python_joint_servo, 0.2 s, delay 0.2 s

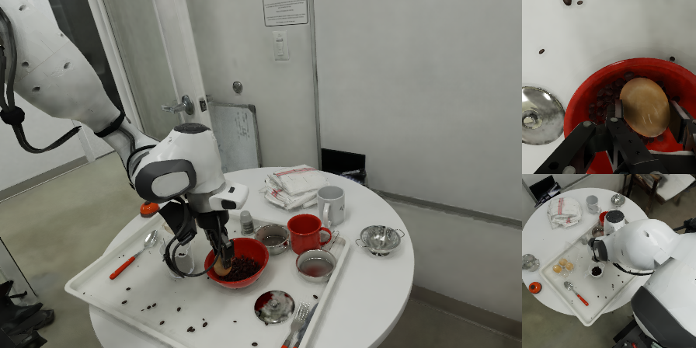R joints 15 40 -19 -118 30 154 -3, 568 -57 83, 0 0 -100, 41 91 0, 41. Camera 154 -534 620, 70 54 -46, 55 -82 -13
arm.servo_j([0.268, 0.705, -0.332, -2.054, 0.531, 2.695, -0.045])
arm.gripper.move(0.041)

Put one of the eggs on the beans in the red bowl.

arm.servo_j([0.256, 0.741, -0.322, -2.018, 0.535, 2.696, -0.046])
arm.gripper.move(0.001)
